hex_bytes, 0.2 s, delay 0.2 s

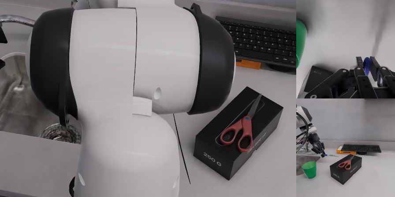R 31 808 750, 40 91 -9, 19 2 98, 14. Camera 885, 0 75 66, 100 0 0

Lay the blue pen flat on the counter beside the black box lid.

83182287E804807800FFD
